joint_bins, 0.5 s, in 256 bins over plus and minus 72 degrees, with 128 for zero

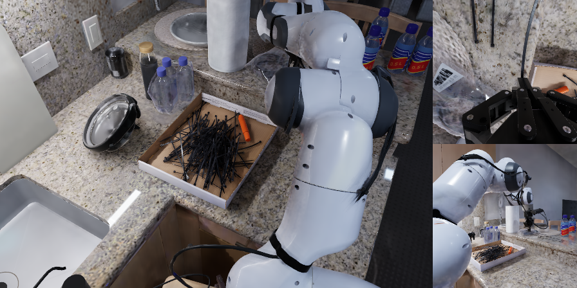R joints 0 39 11 -70 -9 115 -71, 763 96 185, 9 0 -100, -99 12 -9, 3. Camera -244 78 871, 68 19 -71, 26 -96 0

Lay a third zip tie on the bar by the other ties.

126 137 127 136 127 130 124 0
